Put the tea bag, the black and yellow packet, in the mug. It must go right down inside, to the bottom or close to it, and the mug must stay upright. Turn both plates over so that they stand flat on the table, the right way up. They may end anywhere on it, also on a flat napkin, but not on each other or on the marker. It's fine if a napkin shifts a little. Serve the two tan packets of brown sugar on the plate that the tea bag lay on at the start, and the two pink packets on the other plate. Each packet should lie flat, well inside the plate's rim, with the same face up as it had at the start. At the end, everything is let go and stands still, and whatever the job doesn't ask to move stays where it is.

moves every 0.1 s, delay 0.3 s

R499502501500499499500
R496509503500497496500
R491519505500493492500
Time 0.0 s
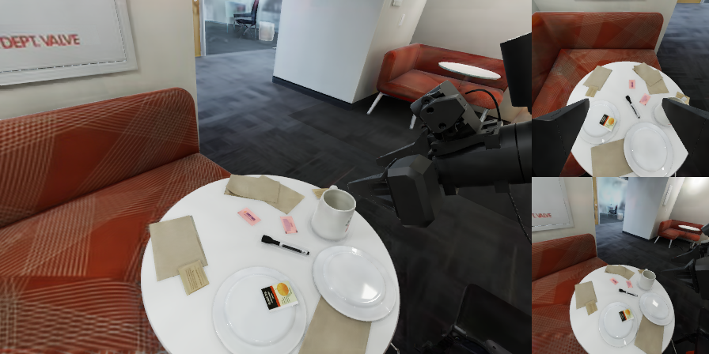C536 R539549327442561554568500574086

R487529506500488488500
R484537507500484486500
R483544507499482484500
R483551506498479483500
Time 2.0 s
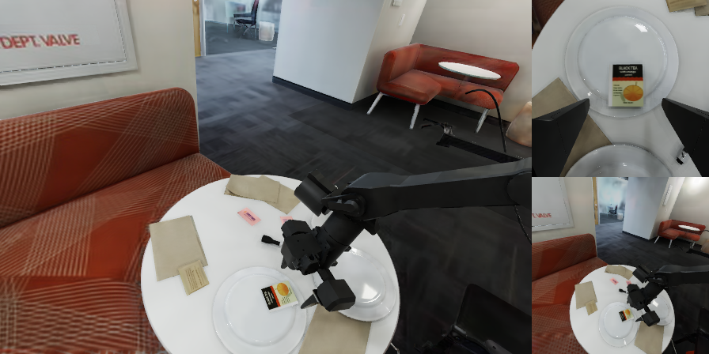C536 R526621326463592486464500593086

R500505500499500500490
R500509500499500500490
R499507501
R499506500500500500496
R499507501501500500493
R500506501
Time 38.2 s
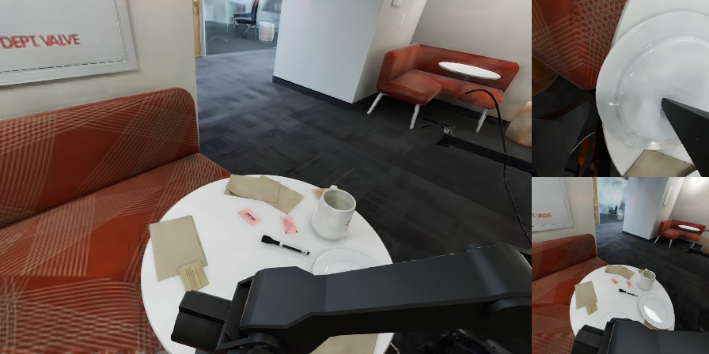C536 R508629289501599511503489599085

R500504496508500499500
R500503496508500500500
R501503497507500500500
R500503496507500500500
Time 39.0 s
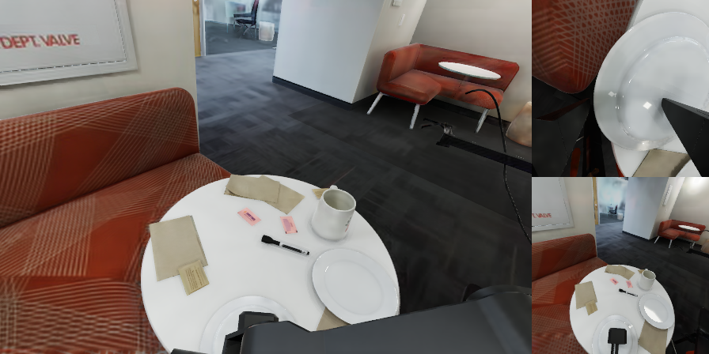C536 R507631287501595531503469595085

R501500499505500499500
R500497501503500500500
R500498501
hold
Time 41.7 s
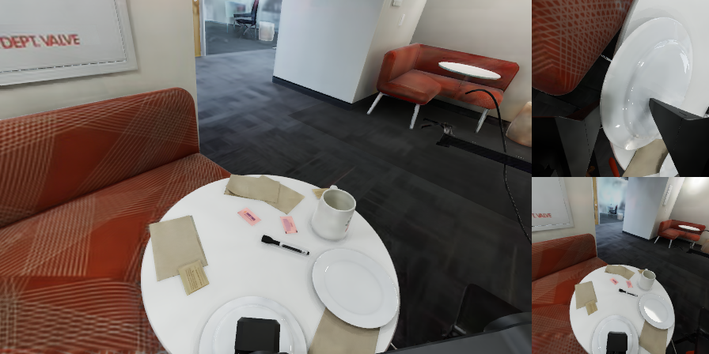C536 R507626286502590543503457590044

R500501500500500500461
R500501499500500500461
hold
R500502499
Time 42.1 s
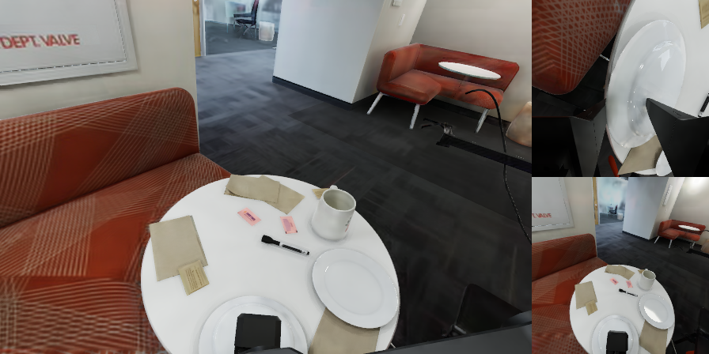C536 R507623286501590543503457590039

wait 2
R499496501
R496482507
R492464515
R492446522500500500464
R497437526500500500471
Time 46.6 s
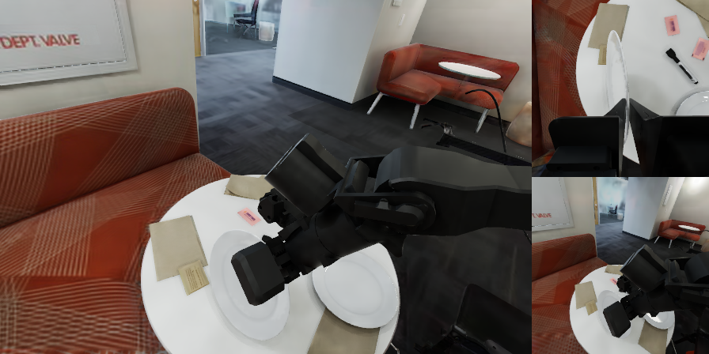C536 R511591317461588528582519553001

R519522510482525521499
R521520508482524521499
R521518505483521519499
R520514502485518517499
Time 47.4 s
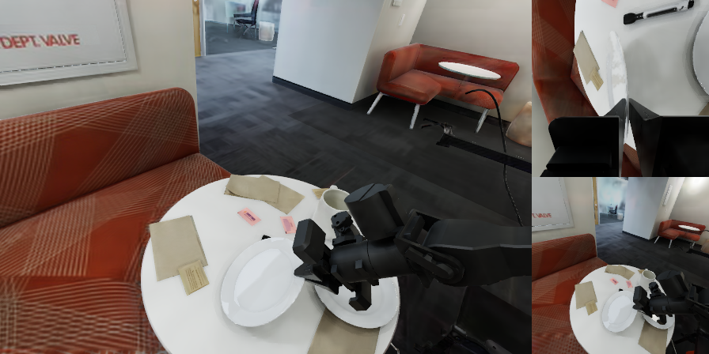C536 R526606323435572526569570481001

hold
hold
hold
hold
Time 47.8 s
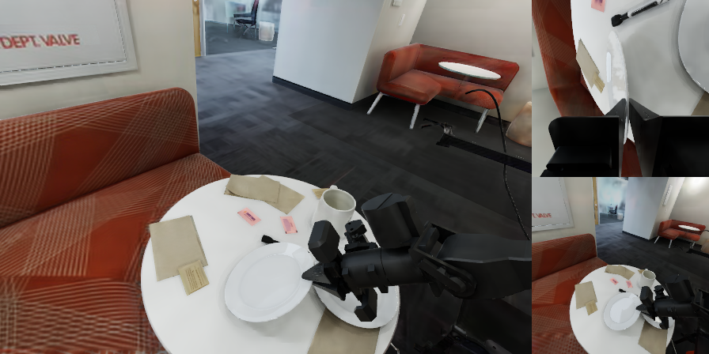C536 R528607323432569526564573475001

hold
R500504500
R500506501
R500509500
R500509500
R501507499500500500514
R503504499500501500507
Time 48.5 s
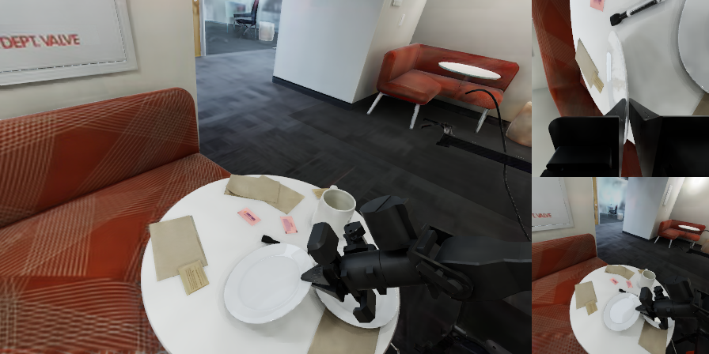C536 R528609323432569526564573475001

R502505499500500500512
R501506500
R501507500500500500515
R501508499500500499505
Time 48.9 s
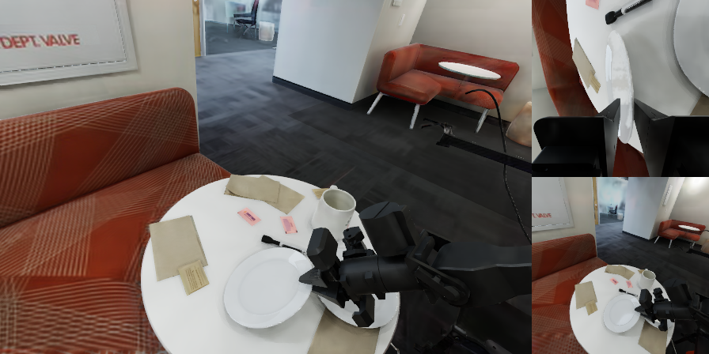C536 R529612323432569526564573474007

R500508500500500499512
R499508501500500500507
R499506501500500500512
R500506500500500500507
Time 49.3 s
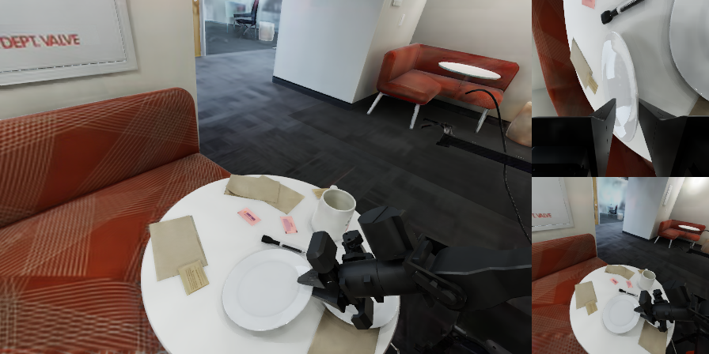C536 R529614323432569526564573474025

R500507500500500500512
R499506501500500500507
R499507500500500500512
R498507500500500500507
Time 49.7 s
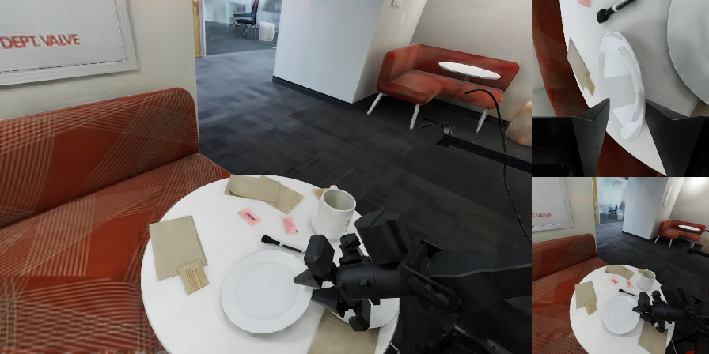C536 R528617323432568526564573474040

R497507501500500500512
R498507501500501499507
R497506501500501500513
R497505501500500500507
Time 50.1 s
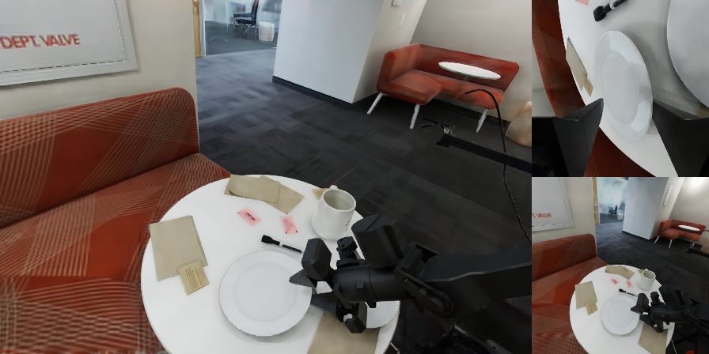C536 R528619323432568526564573475055

R499503501500500500510
R501501500500500500505
R504500498500500500508
R506500497
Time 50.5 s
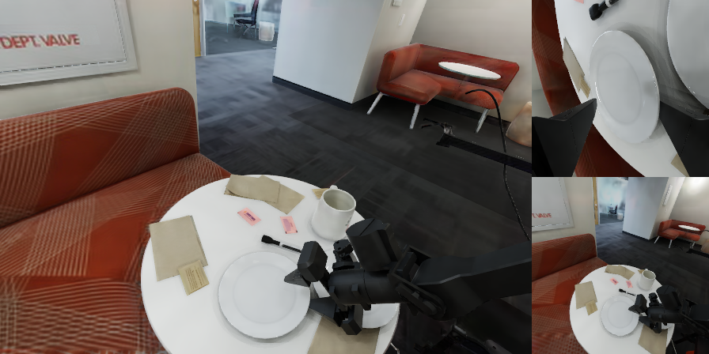C536 R527621323432569526564573474069

R509497496500500500505
R511493496
R508494497
R504494498
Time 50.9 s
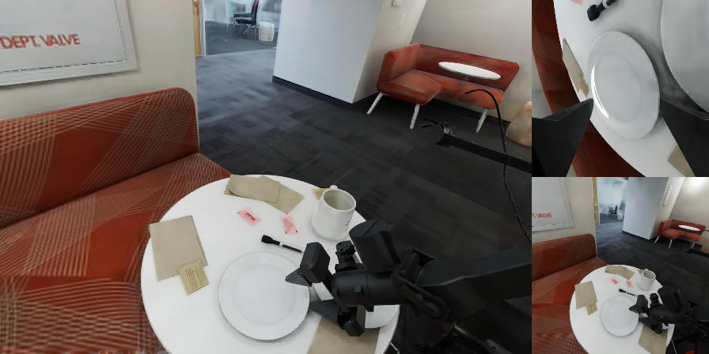C536 R529621323432569527564573474077

R502492499
R502490499500500500505
R501489500500500500505
R501488500500500500505
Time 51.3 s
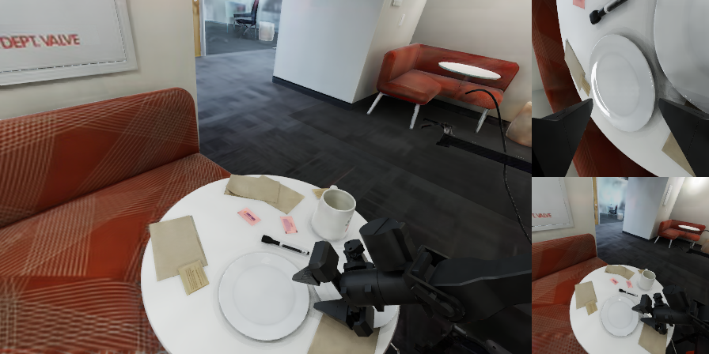C536 R531618322432569527564573474078

R501489499
R501494499
R500498500
hold
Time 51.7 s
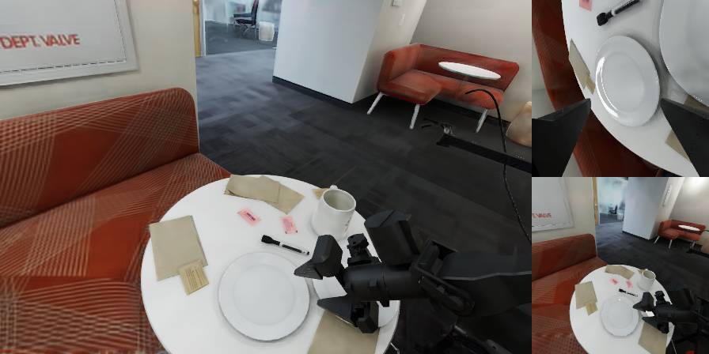C536 R531613322432569527564573474084

hold
R499500501501499499500
R494499505503497498500
R486498510506496495500
R478498514509493493500
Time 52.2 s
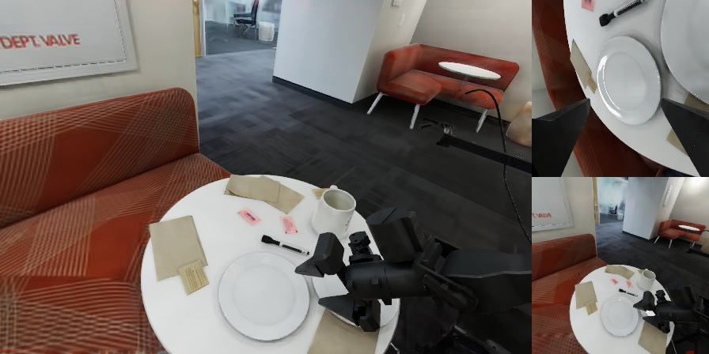C536 R531613322432569527564573474084

R471498518511491491500
R465499519513489489500
R460500518515488487500
R457502518516487486500
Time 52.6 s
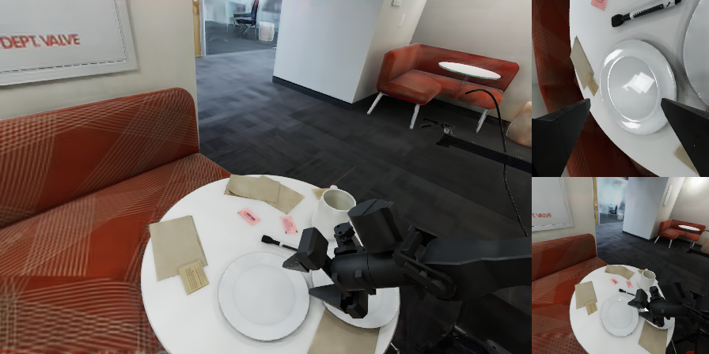C536 R523612327436571528572569488084

R454504516517485485500
R453506513518484484500
R453508509517484484500
R454510505517484485500
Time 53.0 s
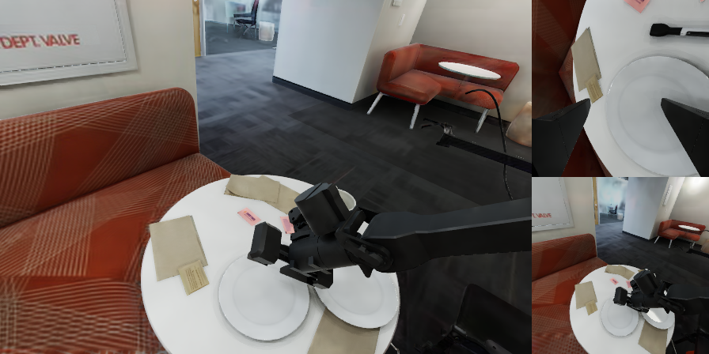C536 R506613334444576532583554516084

R457510501516485485500
R461511499515486485500
R466511497514487487500
R471510495512488489500
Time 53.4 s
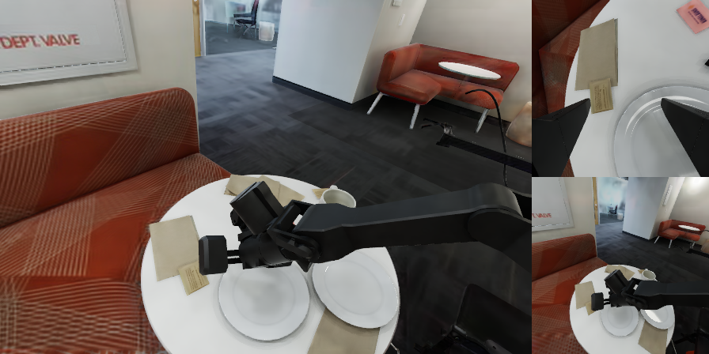C536 R488617336453579539585528545084

R477509495510490490500
R483506496507492492500
R490504497504496496500
R497502499
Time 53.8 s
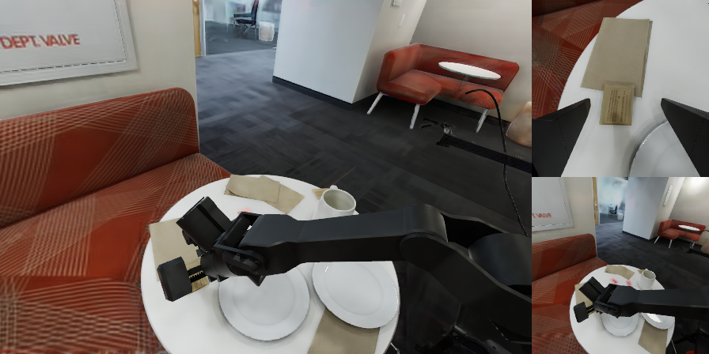C536 R476622334459580545578506562084

hold
hold
hold
hold
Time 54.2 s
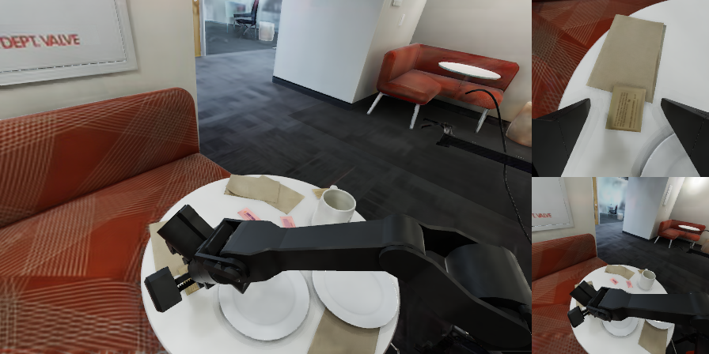C536 R473623334460580546576500565084

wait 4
R500505501497501497493
R500510501494502494493
R500507500495501496500
R500506500496501497496
R500507500496501497493
R500506501497501497500
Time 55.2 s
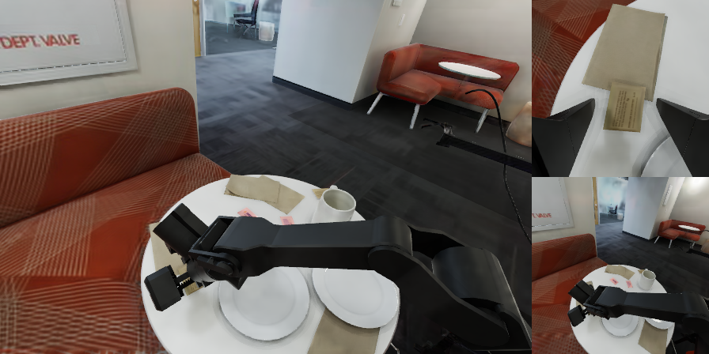C536 R474626334466584542577500564079

R500506500
R499506500
R499505500
R500504500
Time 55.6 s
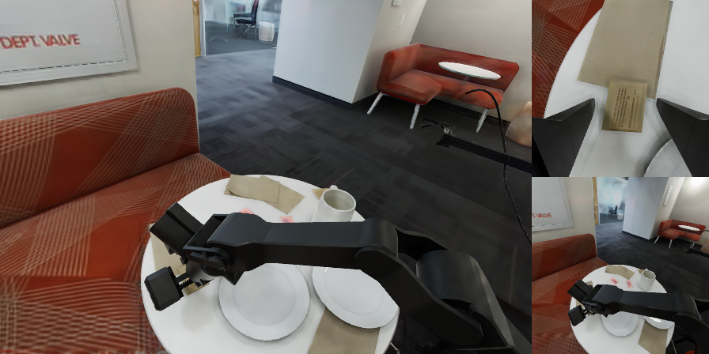C536 R474628334469587539578499563072

hold
R500500499500500499470
R500500499500500499470
R500500500500500500483
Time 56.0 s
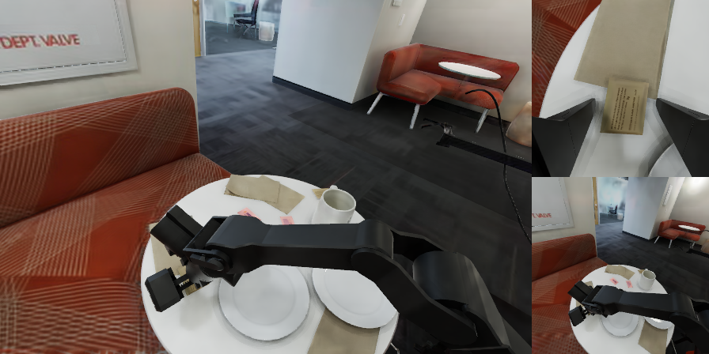C536 R474630335469587539578499563072

R500501500500500500495
R500500500500500500495
R501500500500500500495
R500495499499500500505
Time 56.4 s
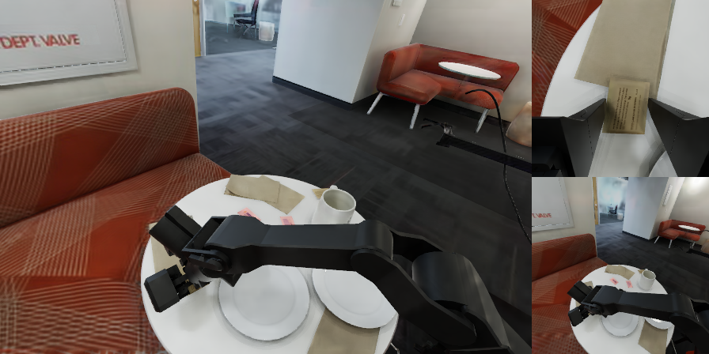C536 R473629334469587539578499563047

R500488500
R500484500
R499482500
R499489500
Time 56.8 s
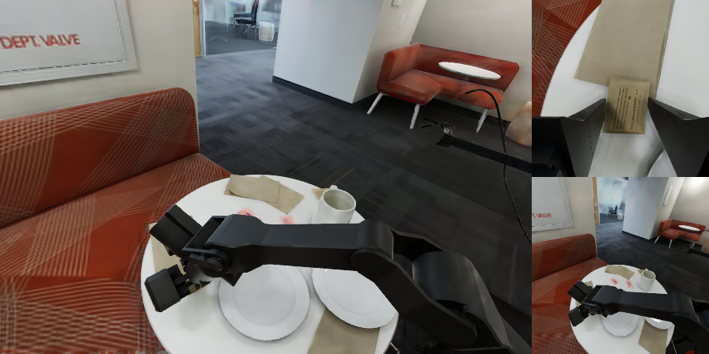C536 R474628334470587538578499563047

R499495500
hold
hold
hold
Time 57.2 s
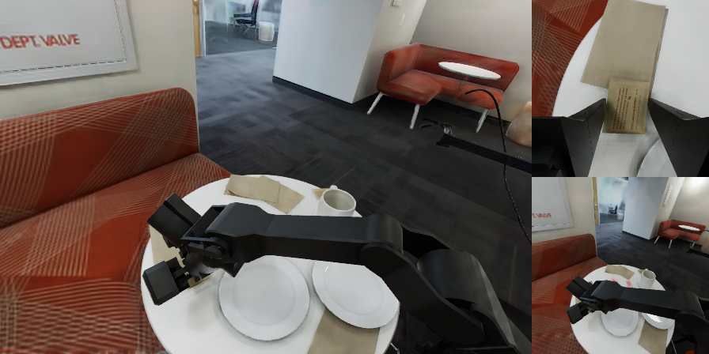C536 R474624334470587539578499563047

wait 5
R503501499499501500500
R511500497499505500500
R522501495499511500500
R532502492499516499500
R539503490499518499500
R543502489500519500500
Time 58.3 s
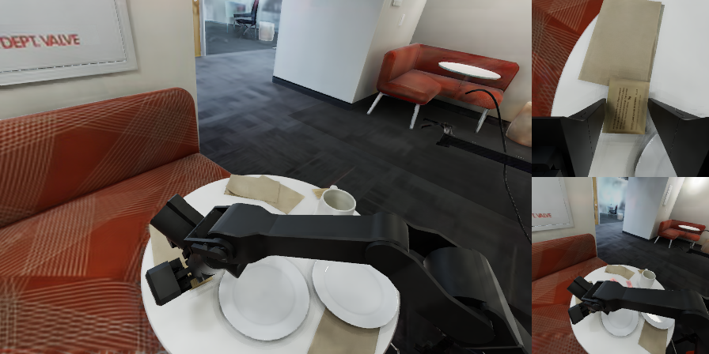C536 R478624333472587540582500557047

R545502489500519500500
R542501490501516500500
R534501491501513500500
R522502494501508500500
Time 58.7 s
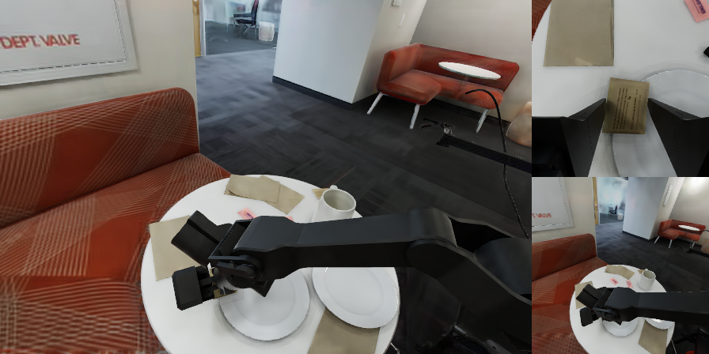C536 R494624329484588545594500534047

R509500498501503501500
R502500500
hold
hold
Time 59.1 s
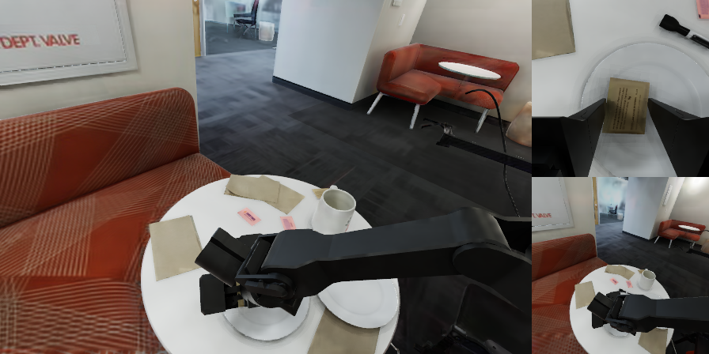C536 R504625326489587548597500522047

hold
R500503501
R501507502
R502505501
R502505501
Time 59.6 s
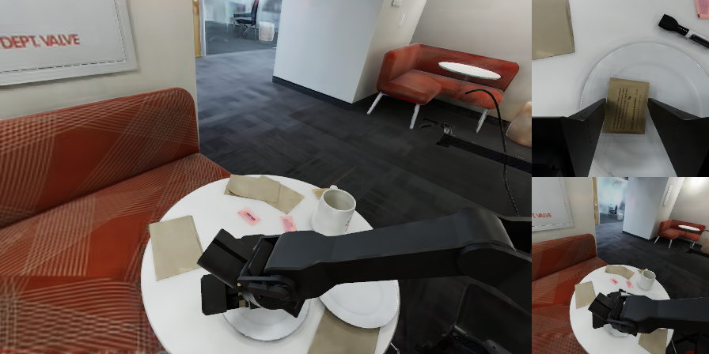C536 R504625326488587548597500523047

R501506501
R501505501
R501504500500500499514
R500501500499500499512
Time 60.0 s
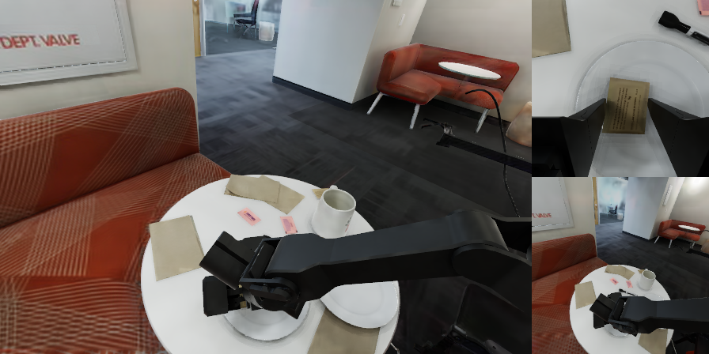C536 R504627327488587549597500523047

R500501500500500500507
hold
hold
hold
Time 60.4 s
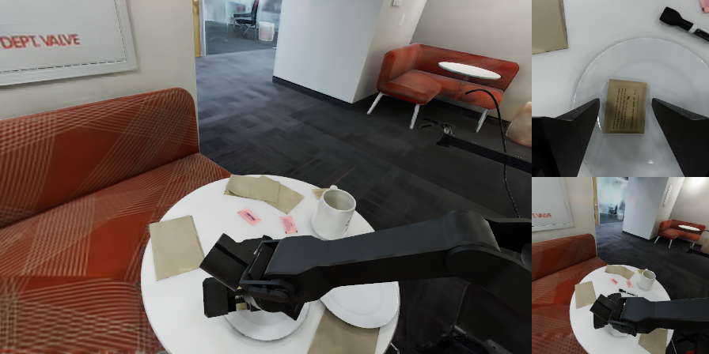C536 R504628327489587548597500523057

hold
R500495501
R501492501
R500489500500500500513
R500490499500500500513
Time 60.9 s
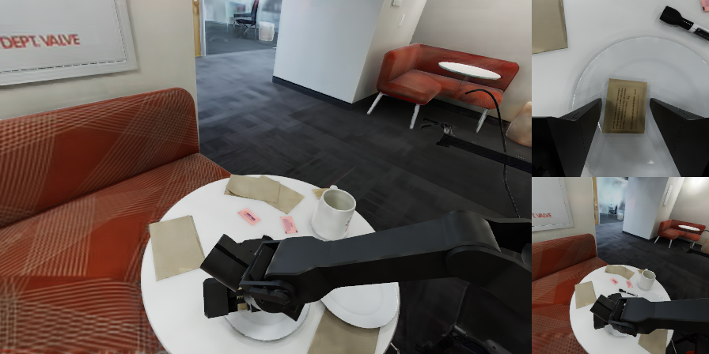C536 R505628327489587548597500523057

R500490500500500500520
R499490500500500500513
R499494500500500500507
R500498500
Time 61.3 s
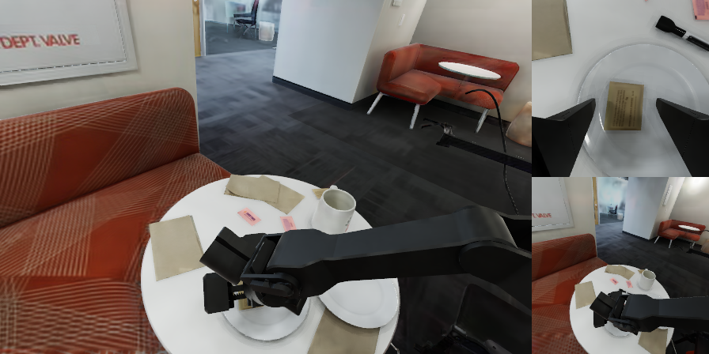C536 R505624327489587548597500523075

hold
hold
hold
hold
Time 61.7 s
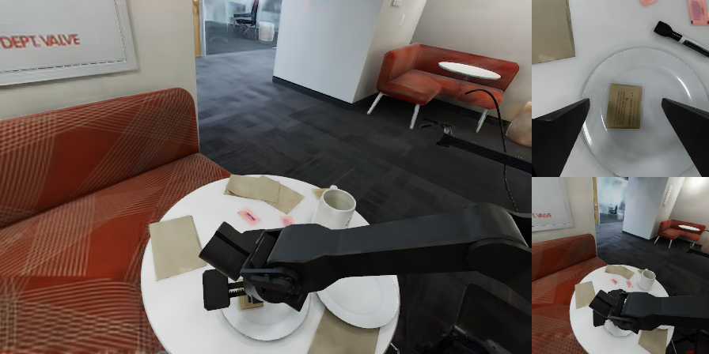C536 R505622327489587548597500523086

R500497508500503501500
R502492528499510502500
R508486552498517503500
R515483564498521504500
R517484559499520504500
R514489540499514502500
R506496516499506500500
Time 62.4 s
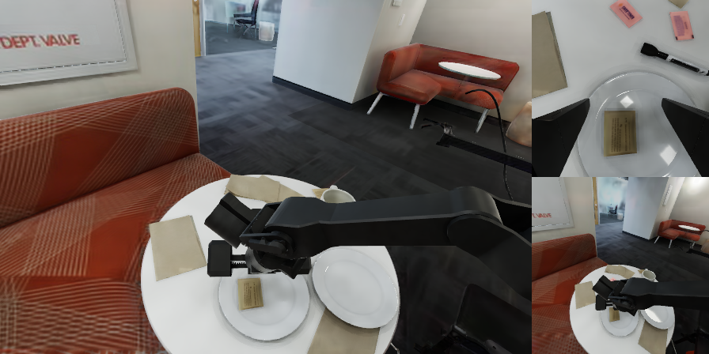C536 R507617344495587548600504503086

R501500502
hold
hold
hold
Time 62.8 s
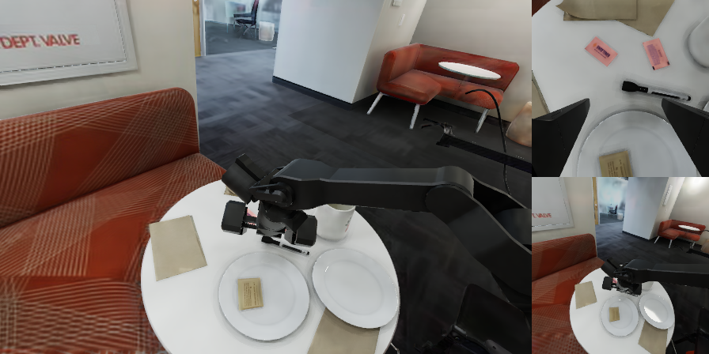C536 R511615354500588548599505491086

hold
R504503507500503500500
R515508525498510499500
R530515545495517498500
R542519554494521498500
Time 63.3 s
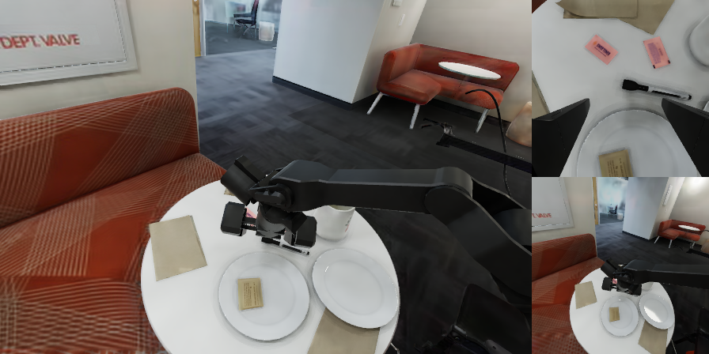C536 R511615354500588548599505490086

R544519548495521498500
R531513531497514499500
R513505512499506500500
R502501502
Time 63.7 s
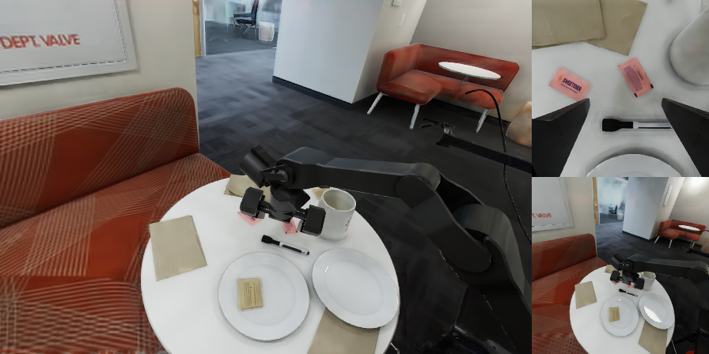C536 R526622373515590540593501464086

hold
hold
hold
hold
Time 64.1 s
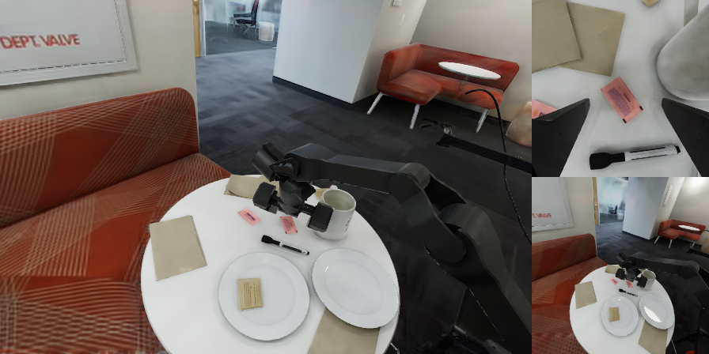C536 R529624376517591538591500459086

R500504501500500500492
R501509501500500500492
R500508501
R501508501499500499496
R500508500499500499494
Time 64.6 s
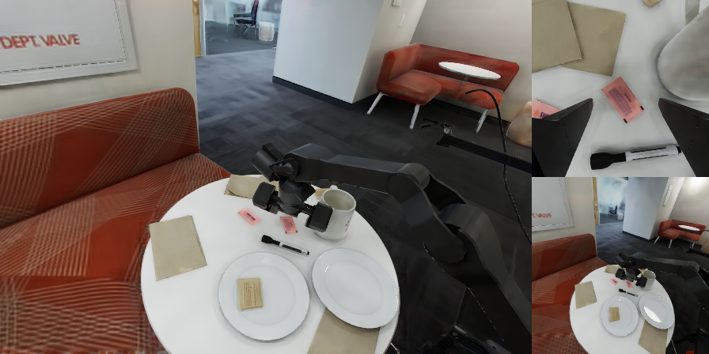C536 R529625376517591538591500459076

R500507499
R500507500
R500507501
R501507500500500499500
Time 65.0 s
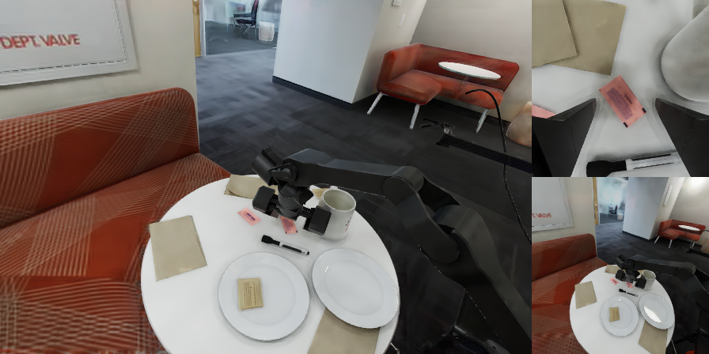C536 R530628376518591537591499459073

R500503499
hold
R499500500500499500460
R500501500499499499460
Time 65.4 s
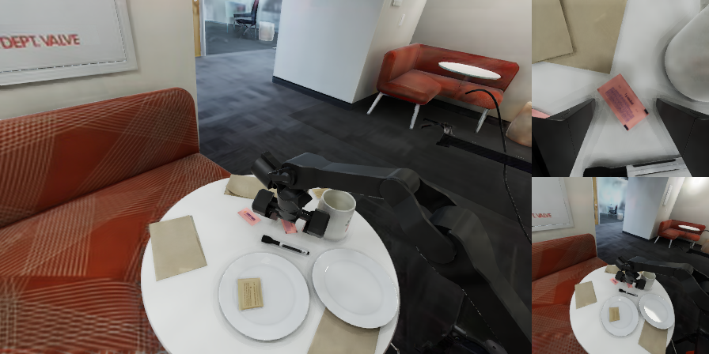C536 R530630377518591538591499459073

R500500500500500500471
R500501500500500500492
R500501500500500500494
hold
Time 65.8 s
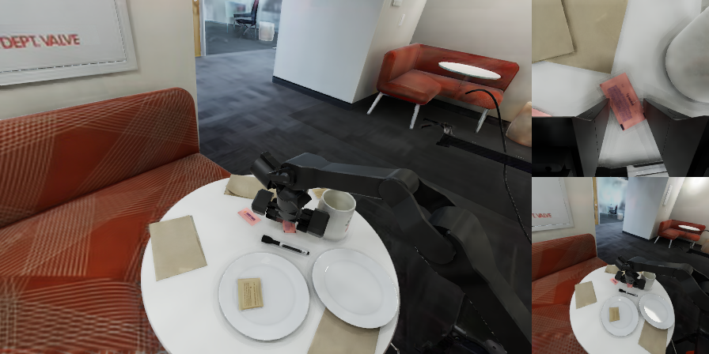C536 R529629376518591538591499459036

hold
hold
R501494500
R500488500
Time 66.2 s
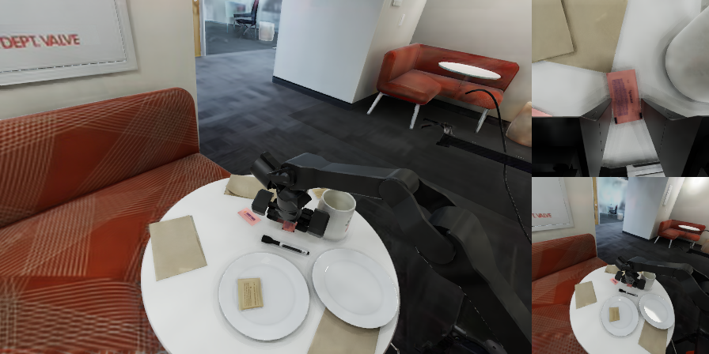C536 R529630377518591538591499459032

R500485499500500501500
R500483500
R500489500
R499495500
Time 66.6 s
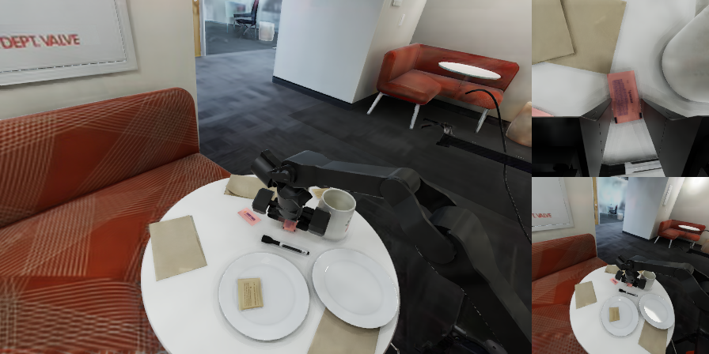C536 R530627376518591537591498459032

hold
hold
hold
R501498497500501501500
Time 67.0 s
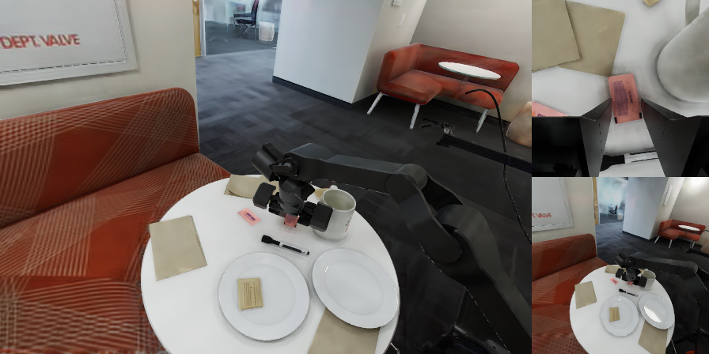C536 R530624377518591537591499459032

R505499491500504501500
R510498482499508501500
R514498472499512501500
R519497464499515501500
R524497458499518501500
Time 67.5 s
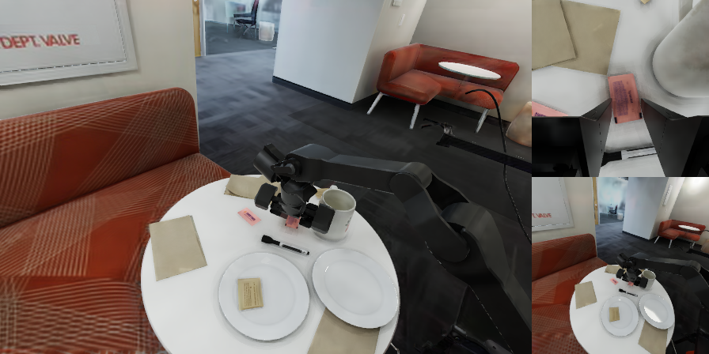C536 R531624374518591536590499456032

R529499455499519500500
R533499453499519499500
R535500454500518499500
R533500457501516499500
